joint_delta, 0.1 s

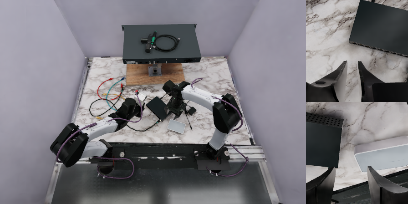R joints 39 101 73 -60 2 75, 225 -83 70, 3 -1 -100, -59 -81 -1, 51. L joints -40 70 25 16 -4 -4, 270 102 82, 72 -49 -50, -56 -83 1, 18. Camera -171 38 933, 49 -1 -87, -1 -100 0

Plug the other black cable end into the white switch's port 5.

R491407427485510386499 L583528524504545529499
